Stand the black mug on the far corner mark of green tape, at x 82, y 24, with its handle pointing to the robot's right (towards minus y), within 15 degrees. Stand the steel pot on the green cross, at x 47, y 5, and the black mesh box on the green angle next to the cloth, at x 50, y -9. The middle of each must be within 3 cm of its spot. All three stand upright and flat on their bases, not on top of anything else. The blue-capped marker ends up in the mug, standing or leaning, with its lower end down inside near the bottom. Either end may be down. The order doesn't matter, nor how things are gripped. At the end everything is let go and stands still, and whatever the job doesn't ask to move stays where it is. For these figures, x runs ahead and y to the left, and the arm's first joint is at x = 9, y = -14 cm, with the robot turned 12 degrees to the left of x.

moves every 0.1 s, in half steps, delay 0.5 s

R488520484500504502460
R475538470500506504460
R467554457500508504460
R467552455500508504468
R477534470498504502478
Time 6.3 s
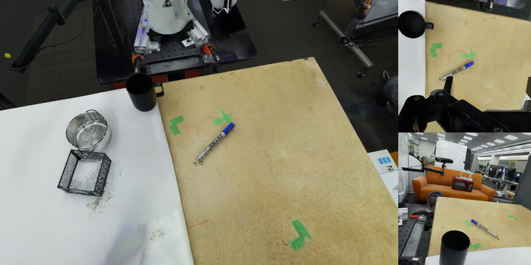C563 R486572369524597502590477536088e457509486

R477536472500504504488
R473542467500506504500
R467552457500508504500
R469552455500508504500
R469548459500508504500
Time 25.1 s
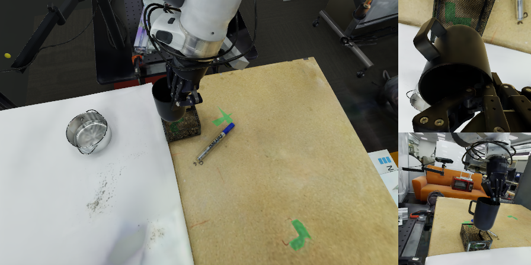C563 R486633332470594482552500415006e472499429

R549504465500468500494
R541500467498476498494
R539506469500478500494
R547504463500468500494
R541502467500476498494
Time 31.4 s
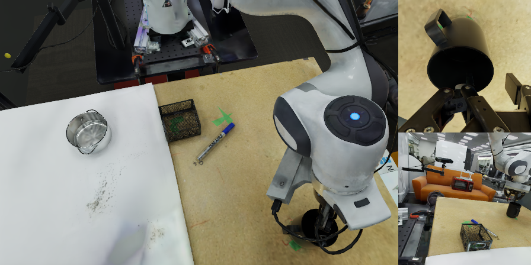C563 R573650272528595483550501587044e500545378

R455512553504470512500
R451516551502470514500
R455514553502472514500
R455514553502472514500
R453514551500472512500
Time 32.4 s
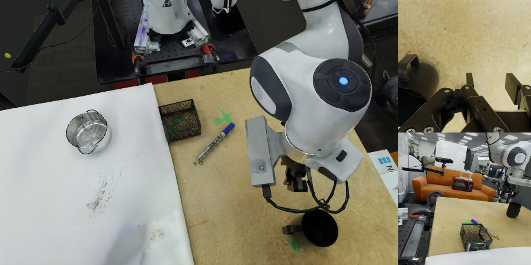C563 R551650297509600500498500600044e491527386

R451516549496472512500
R451516549494472512500
R453516547494472512500
R453514549492472512500
R453516547492472512500
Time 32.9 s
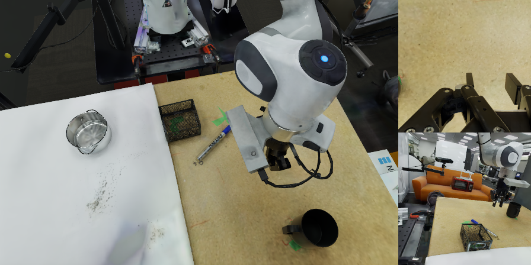C563 R539655309498600500471500596044e489521392

R457514543492474510500
R463512537494478508500
R470506525494484506500
R482502514496492504500
R486502512496494504500
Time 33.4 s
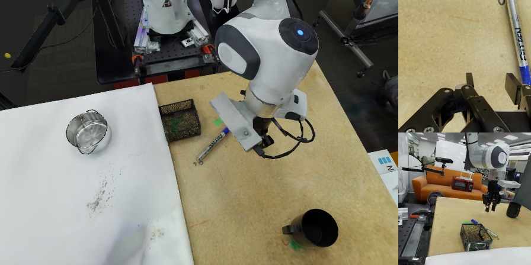C563 R527659322488599493446500584044e488515398

R484502512496492504500
R482504516496492502500
R484502512498494502500
R488502508498496502500
R490502508498496504500
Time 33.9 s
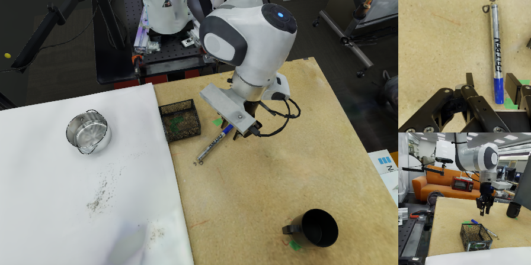C563 R521662330484598486433500574044e488512402

R488502510496496502500
R488500508496496502500
R492498504
R496498500
R498498498
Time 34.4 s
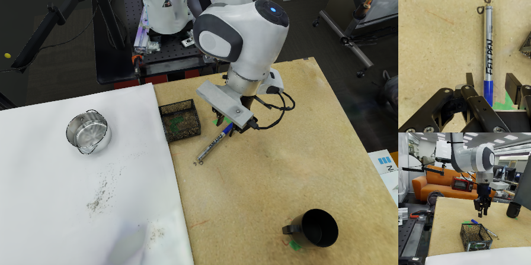C563 R518663333483597483428500569044e487511404

hold
R496498498
hold
hold
hold
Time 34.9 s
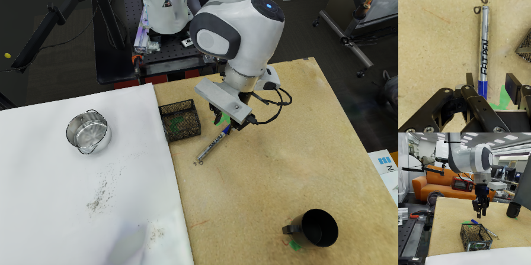C563 R516663334483597481426500567044e488510404

hold
hold
R498524498
R498550494
R500562494
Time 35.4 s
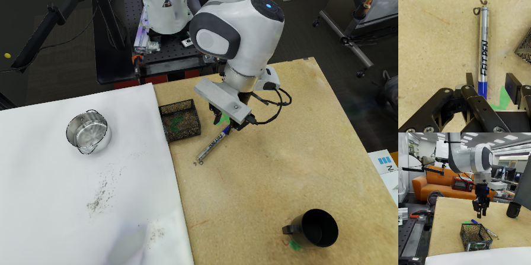C563 R516663334483597481426500567044e488511404

R502554492
R502532496
R502524500
R502518500
R500514498
R502510498500500500460
R502508498500500500460
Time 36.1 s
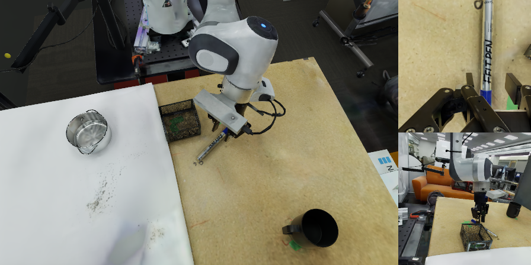C563 R515674333482597481426500567044e491517397

R502504498500498500460
R500502498500500500468
R500502500500500498479
R500502500500500498487
R500494500500500500487
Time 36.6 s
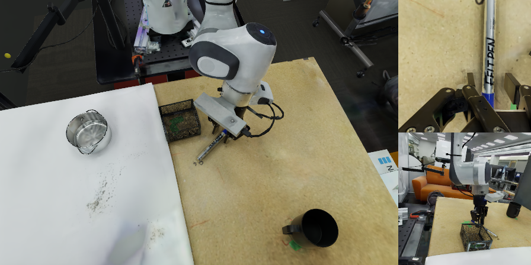C563 R515677333482597481426500567037e493519395

R500486502500500500487
R500464502
R498448502
R496438502
R500438504
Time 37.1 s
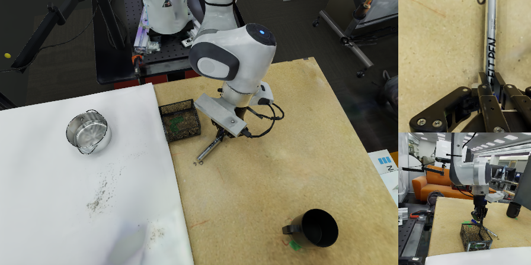C563 R515678333483597481426500567013e493519395

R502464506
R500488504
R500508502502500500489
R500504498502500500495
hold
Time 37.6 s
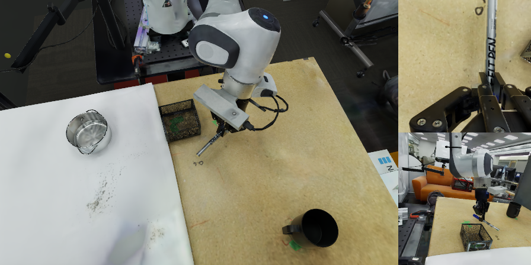C563 R515667333483596480426501567013e489513401

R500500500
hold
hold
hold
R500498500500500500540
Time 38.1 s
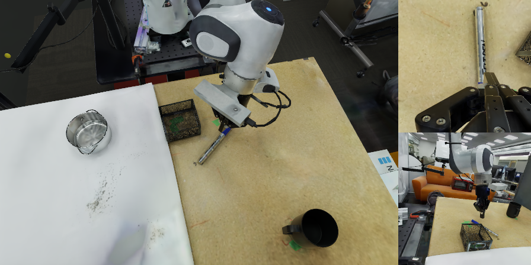C563 R515664333482597481426500567001e488511403

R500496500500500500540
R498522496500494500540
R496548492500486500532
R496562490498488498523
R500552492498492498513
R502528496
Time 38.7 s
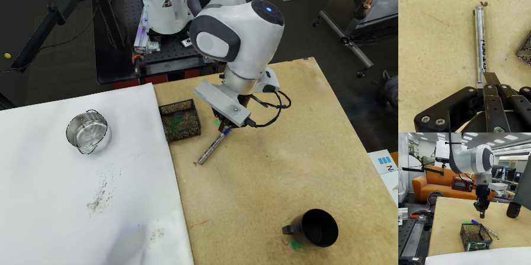C563 R515664333482597481426500567007e488512403

R504520498
R500516498
R500516498
R500510498500500500460
R502506498500500500460
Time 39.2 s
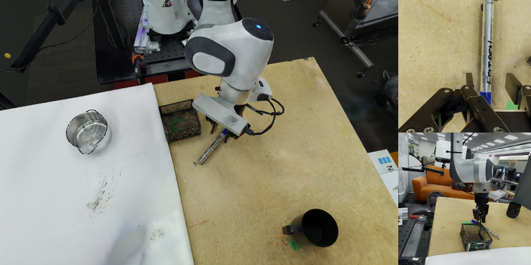C563 R515674332484597480421500561045e490517396

R502502500500500500460
R500502500500500500468
R500502500500500500478
R500502500500500500487
R500494500500500500487
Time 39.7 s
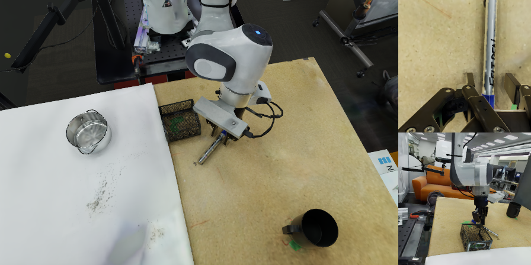C563 R515678332484597480421500561037e492520394

R500486500500500500487
R500464500
R500448502
R498438504
R498438506
R498464504
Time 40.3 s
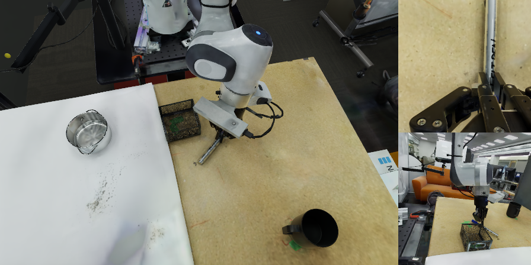C563 R515677332484597480421500561013e492519395

R498488502
R500506502
hold
hold
hold
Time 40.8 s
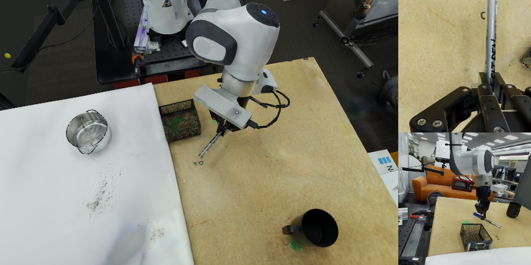C563 R515664332484597479421500561013e487512402

hold
hold
hold
hold
hold
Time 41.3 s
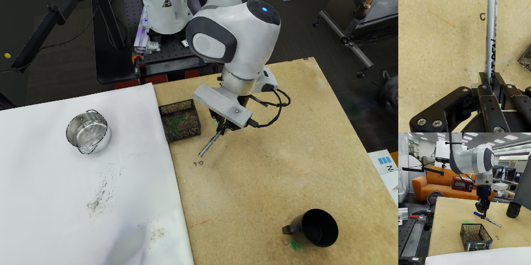C563 R515664332484597480421500561013e487511403

R516490484504510494490
R531478467510518488490
R541470453516520488490
R543474457518520488490
R547476459516522486490
R545474457514522484490
R543472457514520484490
R545474457514520484490
R545474457514522482490
R545474457512522482490
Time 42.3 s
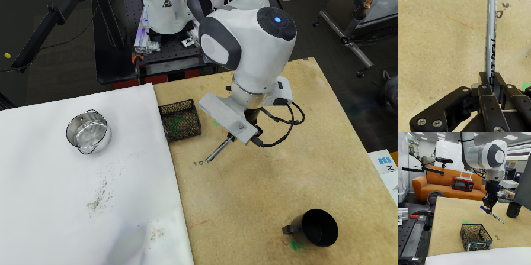C563 R523658323491599491432501573013e484512400

R543474457512520482490
R545474457510520482490
R547472457510522482490
R545472457510522482490
R545472457510522482490
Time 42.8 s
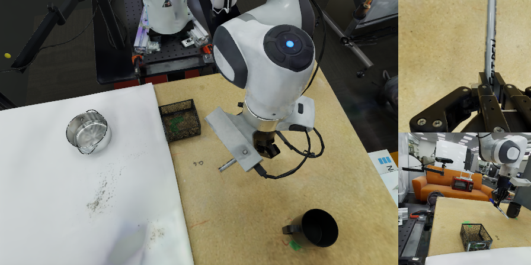C563 R534650311506600502449501586013e483517394

R545472455508522480490
R545474457506520480490
R545472457506520480490
R545472457504522480490
R545472455504522480490
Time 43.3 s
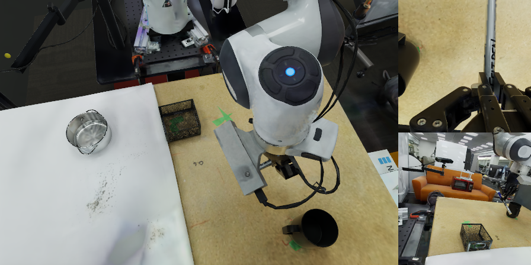C563 R545642300523597507467500594013e481522388

R547476455502522480490
R549478453502520480490
R547480453502522480490
R547480453502522480490
R549482451498522480490
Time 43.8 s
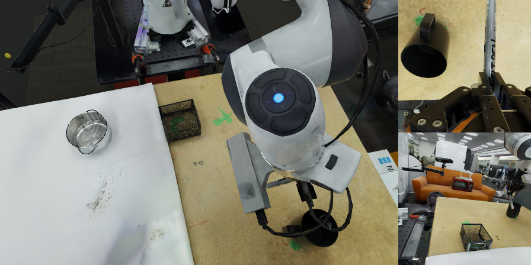C563 R556634288541591505486500599013e481528383

R551486451498522480490
R531496473498512488490
R526498474498510488490
R527494471498512488490
R533494467498514486490
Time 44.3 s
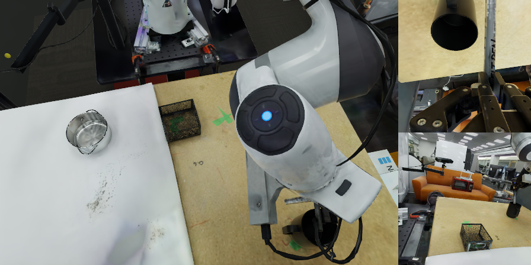C563 R567628275557582496507500600013e481533379

R522502484500508494490
R516500486500506494490
R516500486500506494490
R518502482498506494490
R518504486498506494490
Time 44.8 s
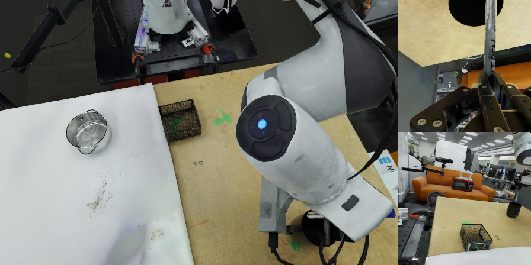C563 R575625267565575486520501598013e482539376

R516500488500506494490
R512500490500506496490
R512502488500504496490
R516502490500504496490
R510504494
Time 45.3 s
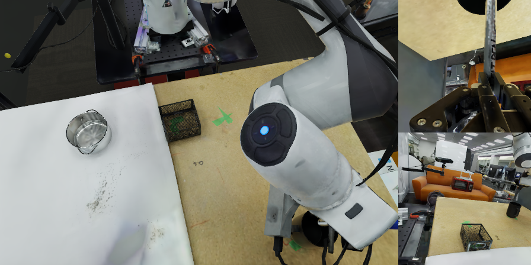C563 R578625263568571482526501597013e484542374

R504504498
R504502500
R504502500
R504502500
R502504500
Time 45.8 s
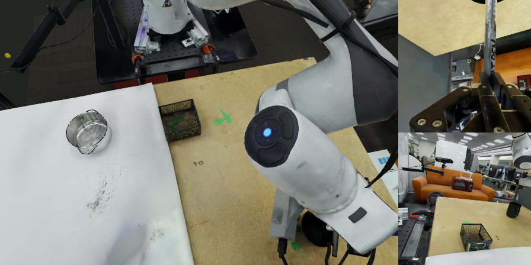C563 R581624260570569479529500596013e485544373

hold
hold
hold
hold
hold
hold
